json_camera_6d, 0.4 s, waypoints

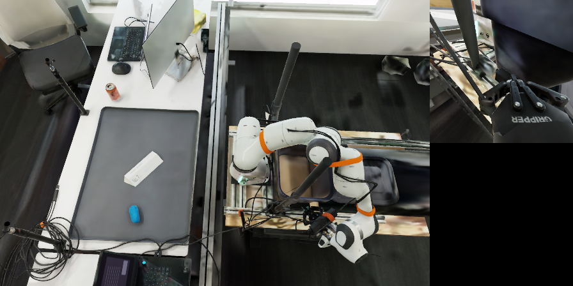R 451 327 1406, -45 -45 77, 80 -58 14, 0. Camera 1463, 0 -46 -89
{"arm": {"position": [0.451, 0.327, 1.406], "rotation": [-0.388, -0.680, -0.622, 0.802, -0.582, 0.137], "gripper": 0.000}}

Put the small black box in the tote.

{"arm": {"position": [0.393, 0.313, 1.401], "rotation": [-0.582, -0.436, -0.687, 0.649, -0.758, -0.069], "gripper": 0.000}}
